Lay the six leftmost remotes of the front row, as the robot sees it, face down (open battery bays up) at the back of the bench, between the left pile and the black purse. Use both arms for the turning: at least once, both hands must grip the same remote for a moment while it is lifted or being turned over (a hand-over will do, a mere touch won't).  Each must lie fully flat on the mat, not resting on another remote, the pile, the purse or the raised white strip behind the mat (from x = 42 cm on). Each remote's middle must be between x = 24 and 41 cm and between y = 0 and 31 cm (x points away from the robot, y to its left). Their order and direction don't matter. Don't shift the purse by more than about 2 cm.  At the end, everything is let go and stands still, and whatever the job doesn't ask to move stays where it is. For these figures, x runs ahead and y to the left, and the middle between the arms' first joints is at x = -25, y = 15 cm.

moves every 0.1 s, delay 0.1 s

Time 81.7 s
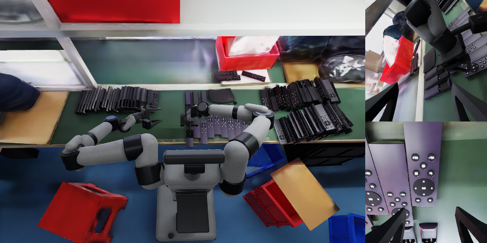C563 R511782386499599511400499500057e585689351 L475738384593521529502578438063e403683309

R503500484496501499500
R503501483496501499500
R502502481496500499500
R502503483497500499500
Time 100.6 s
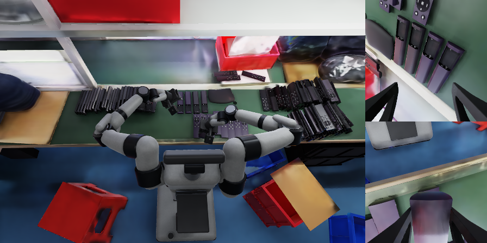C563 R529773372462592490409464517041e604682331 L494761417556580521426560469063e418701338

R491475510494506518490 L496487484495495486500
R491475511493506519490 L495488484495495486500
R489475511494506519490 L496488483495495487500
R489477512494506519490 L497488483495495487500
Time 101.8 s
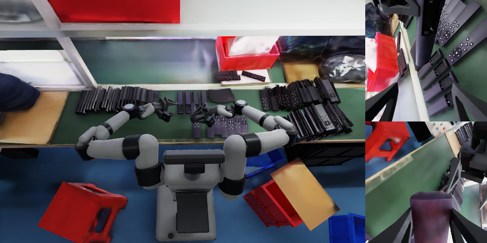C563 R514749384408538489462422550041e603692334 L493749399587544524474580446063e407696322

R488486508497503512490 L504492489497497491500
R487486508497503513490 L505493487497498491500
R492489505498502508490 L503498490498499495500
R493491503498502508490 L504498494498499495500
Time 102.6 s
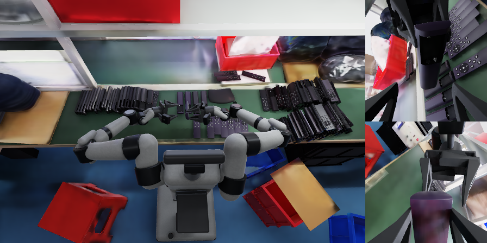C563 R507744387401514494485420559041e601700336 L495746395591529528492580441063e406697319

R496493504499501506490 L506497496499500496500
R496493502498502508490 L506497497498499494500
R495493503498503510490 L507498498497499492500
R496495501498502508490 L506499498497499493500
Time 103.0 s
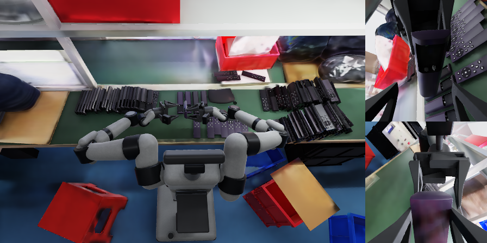C563 R505743388400505498495421561041e600704336 L497745394593524529499579439063e407698319

R498496501499500505490 L504499498499500497500
R500495502
R501495503
R500494502
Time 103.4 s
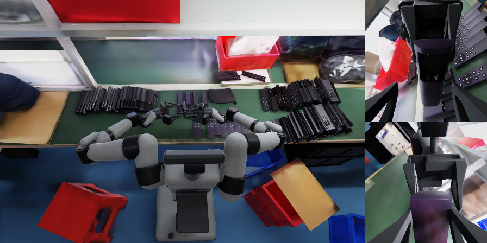C563 R504744388400502498497422563041e600706336 L498745394593522529501579439063e407700319

R500494502
R500495502
R500497501
hold
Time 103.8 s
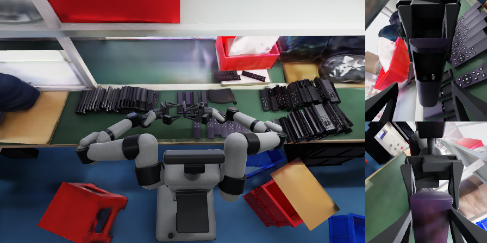C563 R504743388400501498498422562041e600706337 L498745394593522529501579438063e407700319

hold
hold
L509503502
L518505504
L521507505
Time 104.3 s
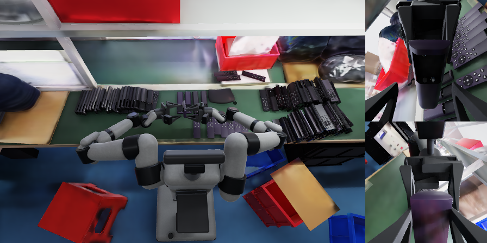C563 R504742388400501498498422562041e600706337 L502745395593520529502579439063e408701320

L518508504
L511508503
L508506501
L503506501500500501469
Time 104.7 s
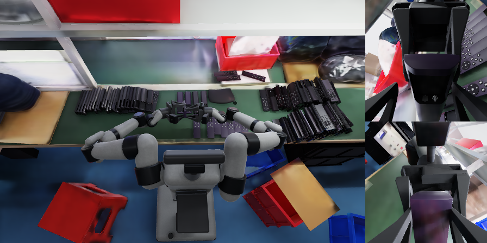C563 R504742388400501498498422562041e600706337 L507746396594519529503579439063e410706323

L501505500499500501469
L500504500499500501482
R500501498 L499502502500500501492
L499502501500500501492
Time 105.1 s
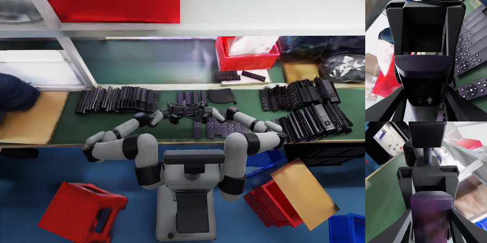C563 R504742388400500498498422562041e600706337 L507747396594520529502579438041e410706323

L499502501500500501492
L499502501
L499502501
R500500500500500499518 L499502501
R499500500500500500518
R499500500501500500514
L501498499
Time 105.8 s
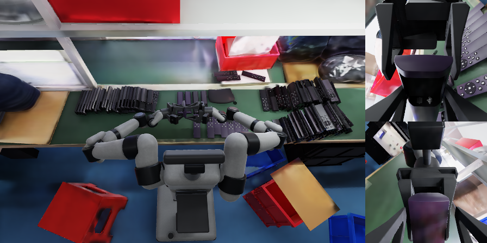C563 R504742388400500498498422562057e600706337 L507748396593521528501578438041e410706323

L501498499
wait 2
R502500500 L497499500
R505500500 L493499500
R511501500501499496500 L486502506502501504490
R517503501502498492500 L481504512504502508490
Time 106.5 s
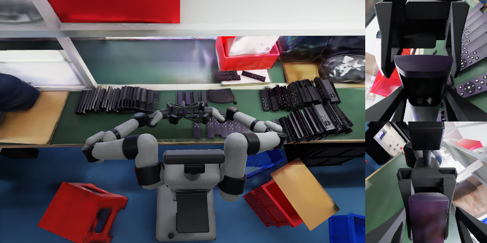C563 R505742388400501498498421562057e600704336 L505748396594521528500579438041e410705323

R520506502504497487500 L480509518505504514490
R519509502505496485500 L484510519506506517490
R519512503505495484500 L488511519507507518490
R518514503505495483500 L492509519507507516490
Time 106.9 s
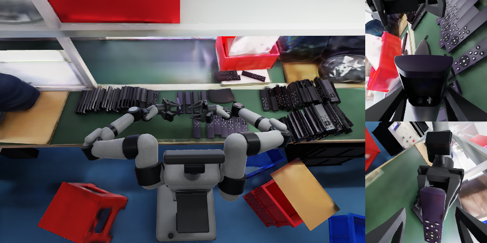C563 R511743389401516494483419557057e602699336 L498753402589538525482580443041e410703325

R516515503505495483500 L492511519506507516490
R515517504504495484500 L492512520506506517490
R514519505504495484500 L494513519507506517490
R512520504505495483500 L495513519507507517490
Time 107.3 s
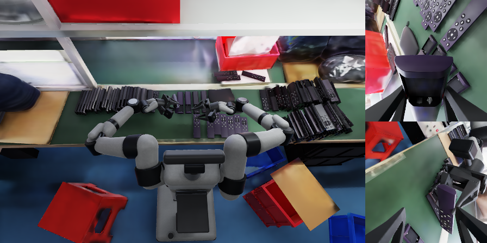C563 R517749390408537489462421549057e601695337 L494759410579557522458577452041e413703330

R508518503505495484500 L494514519506507517490
R508518506505496484500 L495514519506507516490
R508520506505496484500 L496514519506507516490
R508520506505495483500 L496516518506506517490
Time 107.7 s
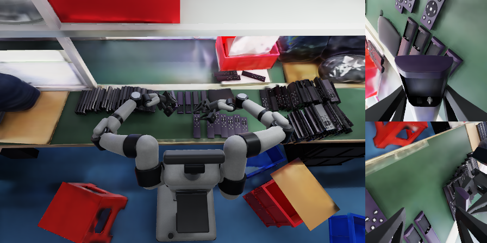C563 R520756391420558486441429539057e600692339 L490767418563575521433565464041e419705337

R507520505505495483500 L497516517506506517490
R506519506505496484500 L497516516506507517490
R505519505504496484500 L498518515506507517490
R504519504504495484500 L499519514506507516490
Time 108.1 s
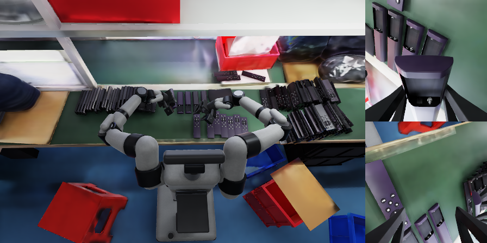C563 R522764393436575486425441530057e598690341 L487774425544587523416549475041e425706343

R503519505505495484500 L499520513506507517490
R504519505505495484500 L498522511505507517490
R504519504505495484500 L500522510505507517490
R502518504505495484500 L500522509506506517490
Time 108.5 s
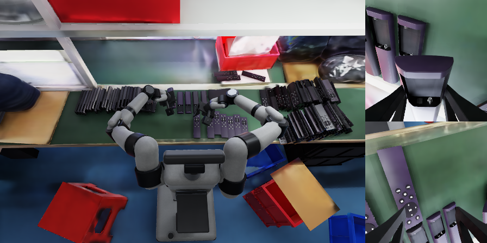C563 R524771394451587487414455522057e595690343 L485782430527593527406532485041e431708347

R502518504505495484500 L501521507506506517490
R500516503505495485500 L501520506505506516490
R500510502503497490500 L501512504503504510490
R500509501503497491500 L501508503503503507490
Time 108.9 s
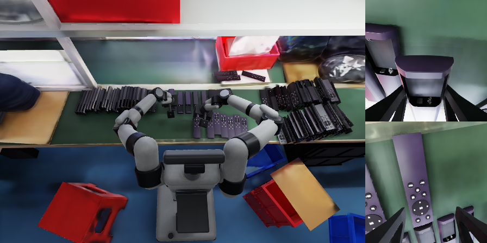C563 R524778395471595491405472513057e591691347 L485792432508595531401510495041e437710350

R503511503504497490500 L499508503503502507490
R501512501503497490500 L498510502502502508490
R500506501502498494500 L501506500501501505490
R501504502502498494500 L501504500
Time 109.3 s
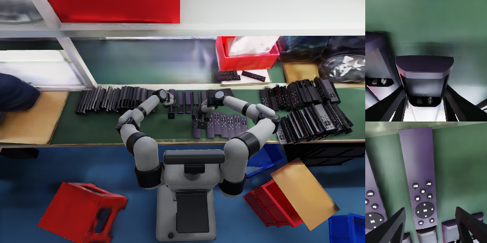C563 R524781396480598494402481509057e589691348 L484794433501594534400502498041e439711351

R503505502502498492500 L500504500
R502507501502498491500 L501505500
R501507502503498492500 L500506500
R502505502502499494500 L501504500
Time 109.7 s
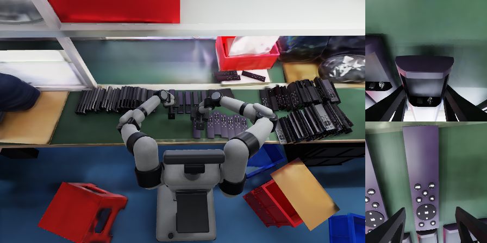C563 R524784396489599496401489505057e587691349 L484795433499594535400500497041e440711352

R502504501502498493500 L501504500
R503504501503498491500 L502504500
R502502501502498493500 L501503500
R500500501501499497500 L502502500
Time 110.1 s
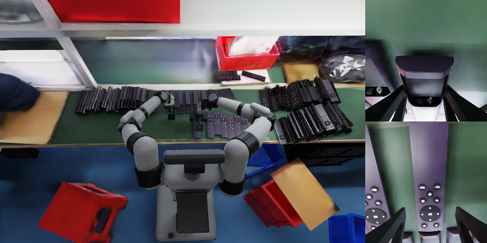C563 R525785396498600499400498503057e586692350 L484797433499594535400500498041e441712352

R502499502
R503500502
R503500502
R503500502
R502500501
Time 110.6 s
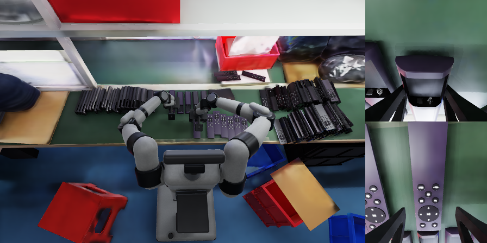C563 R524785396499600499400499502057e585692351 L484797433499594535400500498041e441712352

hold
hold
hold
hold
R500508500 L500500499500500499514
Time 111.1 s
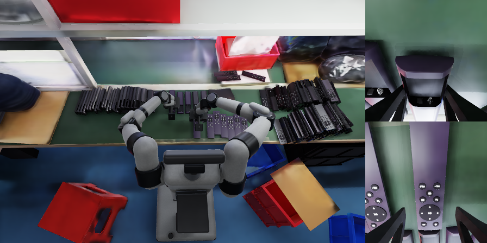C563 R525785396500600500400500502057e585692351 L484797433499594535400500498041e441712352

R501516500 L500500499500500499510
R500519499 L499500499500500500507
R498520497 L498500499
R497518498 L498500499
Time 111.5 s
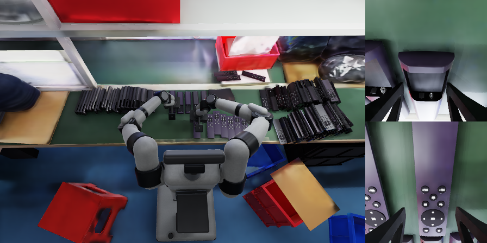C563 R526790397502600501400502502057e584694351 L485797433501594535400501498050e441712352

R497517498 L498500500
R498513498 L495497500
R498510498 L493494500
R498506499499500502493 L494486500
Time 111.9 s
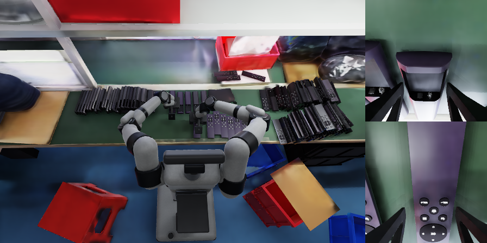C563 R525795397501600500400501501057e583697352 L483797433500594535400501497050e440712351

R498504499499500501493 L499479501
R498502499500500501477 L501474502501501500514
R498501498500500501482 L501473502501501500514
R499501498499500501491 L499475498500501501508
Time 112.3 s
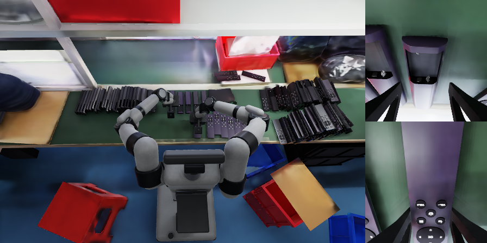C563 R525796397501600501400501502041e582698352 L483790433500594535400501497059e437709351

R498501498499500502492 L499476497
R498501498499501502492 L501476495500499496500
R498501498 L501476493498498492500
R500499498 L498477492497496489500
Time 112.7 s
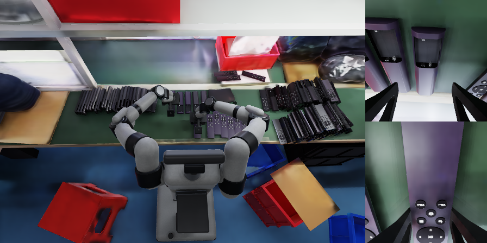C563 R525796397501600501400501502041e582698352 L484782430503594533400505496063e433705349

R501496498 L498476493496495487500
R499488499 L500477492496495486500
R499481500 L501478491496495485500
R499476503499501504490 L502478489496495485500
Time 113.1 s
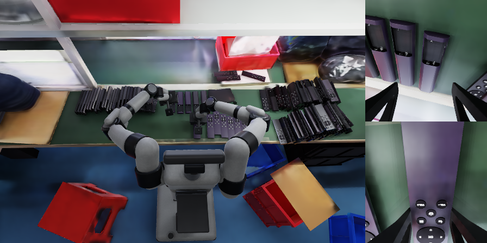C563 R524794396499600499400499502041e584697351 L484774426518595527403522489063e427701345

R501475504498503508490 L501479489496495485500
R501476505496505514490 L502481487496495485500
R499475505495506517490 L502482487496495485500
R498476505495507518490 L502482486496495485500
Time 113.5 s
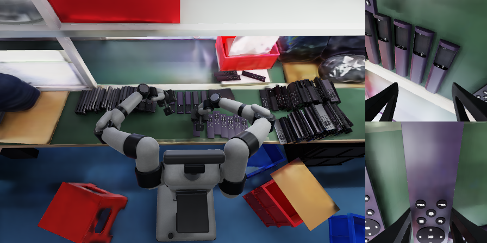C563 R523784396481598494402482507041e588694349 L485766419538590523412543479063e420698340

R500479504494507518490 L502482486496495485500
R500480503494507519490 L502482485496495485500
R499479504494507519490 L502483485496494485500
R497479504494507518490 L502483486495494485500
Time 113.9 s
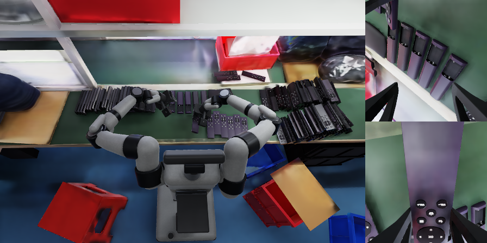C563 R521776397456589488411458518041e591694347 L486760413555581521425558469063e415696334

R496480505494507518490 L503484485495495485500
R495480505494507519490 L503484484496495485500
R495480505494507519490 L504484483496495484500
R495480505493507519490 L504486482495495485500
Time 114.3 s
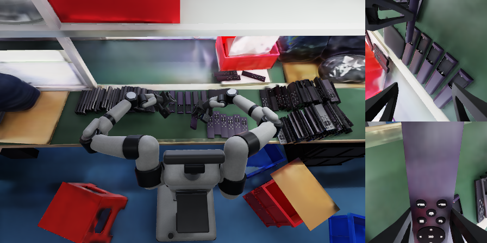C563 R519769398436575486424441529041e593696346 L487754408568570521439570462063e411694329

R493480506493507519490 L504488482495495485500
R491480507494507519490 L505487482495495485500
R489480506495506519490 L505486482495494485500
R487481506494506520490 L507487482495495485500
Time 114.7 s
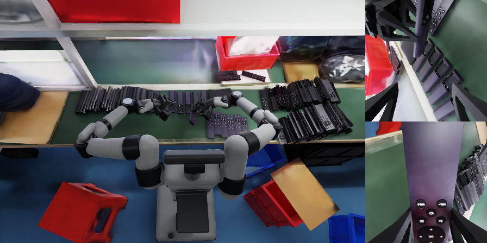C563 R515761400416552486448427543041e593701345 L490748400581554522461578452063e408692323

R486482506494506520490 L508488482495495485500
R491489504497504512490 L505492490497497491500
R491491503497503510490 L506493491498497492500
R490489506497504512490 L507491492498496491500
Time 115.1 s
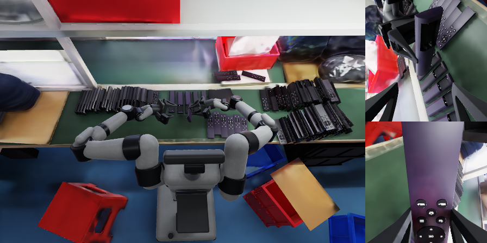C563 R511758401407534489465422551041e592707345 L492746395587543524475580446063e406691319

R489489505497504513490 L509492490497497490500
R493494502498503508490 L505496494498498494500
R495494503498503507490 L506496497499498494500
R494493505498503508490 L507495498498498493500
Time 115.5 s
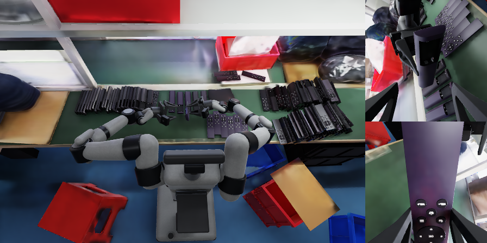C563 R508756401403523492476420555041e591710345 L494744392590536525484581443063e406691318

R493493504498503509490 L508497497498498493500
R494495502498503509490 L509496498498498493500
R496495503498503508490 L509495498499499493500
R496495503497503509490 L509496499498498492500
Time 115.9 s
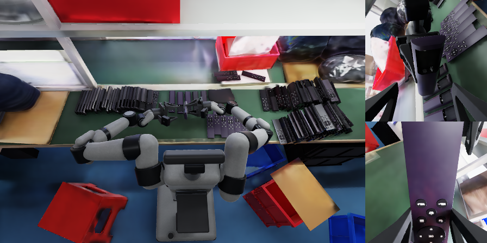C563 R505755402401512495487420559041e589714344 L496744391592530527492580440063e406693318

R496494504497504511490 L509497500497497490500
R497495503498503508490 L506497501498498493500
R499497502499501504490 L504497500500500496500
R501496503 L501497501
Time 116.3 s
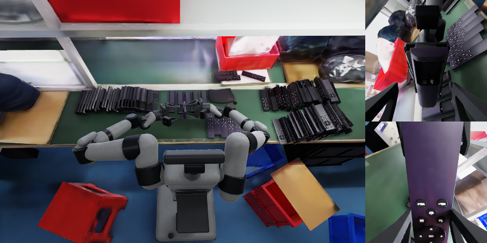C563 R504755402400502498497422562041e588718344 L498744390593522529501578438063e406696318

R501495503 L501497502
R501495503 L502497501
R501495503 L502497501
R501497502 L501497501
